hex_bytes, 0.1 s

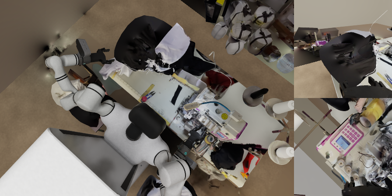R 305 1165 83, 66 0 75, -53 71 47, 28. L -215 1146 499, 74 57 36, 44 -1 -90, 64. Camera 1375, 0 98 21, 100 0 0

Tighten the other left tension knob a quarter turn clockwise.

7F67F684880080080091F800800800800800800000
